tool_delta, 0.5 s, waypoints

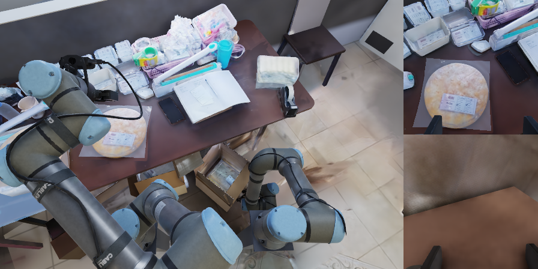R 276 1704 407, -59 81 1, -55 -39 -74, 88. L -336 630 472, -2 86 51, 100 1 3, 87. Camera 1074, 0 88 47, 100 0 0

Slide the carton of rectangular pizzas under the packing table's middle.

R485509509503498503499 L500500500500500500501
